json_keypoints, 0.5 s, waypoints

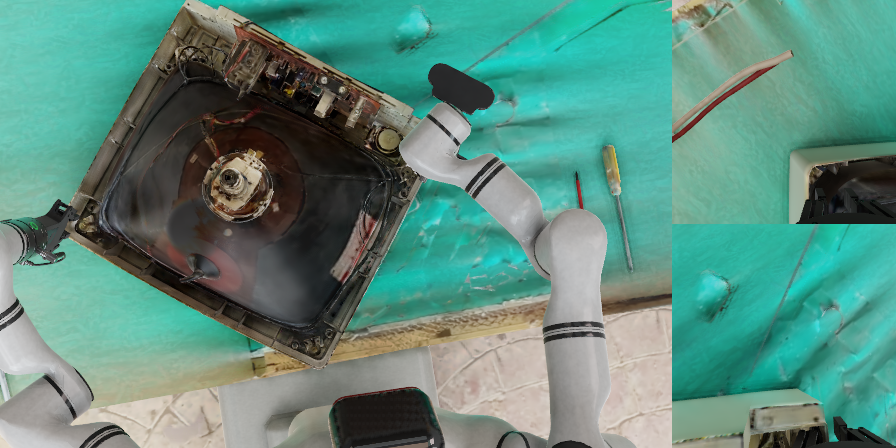R 429 -212 106, 5 -22 -98, -62 -77 14, 19. L 400 391 155, 18 -15 -97, 77 -59 24, 25. Camera 253 97 1449, 7 -9 -99, -15 -99 8
{"right": {"points": [423.6, -185.9, 222.8, 441.7, -196.6, 103.0, 417.2, -227.0, 108.5]}, "left": {"points": [378.6, 409.3, 271.3, 417.1, 377.5, 159.9, 382.9, 404.0, 149.4]}}

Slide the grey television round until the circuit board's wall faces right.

{"right": {"points": [422.4, -187.2, 223.1, 439.7, -199.3, 103.6, 416.9, -227.6, 108.8]}, "left": {"points": [363.0, 414.8, 270.7, 401.5, 382.4, 159.1, 363.6, 410.5, 148.3]}}
